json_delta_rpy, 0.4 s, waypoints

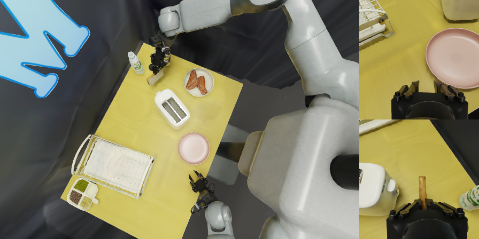R 659 -205 181, 19 43 -88, 92 -38 1, 11. L 217 233 81, 46 -22 -86, -46 -89 -1, 35. Camera 364 87 953, 6 -14 -99, -91 -41 0

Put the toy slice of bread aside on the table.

{"right": {"position": {"x": 19.4, "y": -15.5, "z": -47.1}, "rotation": {"roll": 0.2, "pitch": 0.2, "yaw": -12.7}, "grip": 0.11}, "left": {"position": {"x": 0.0, "y": -0.2, "z": 0.1}, "grip": 0.40}}
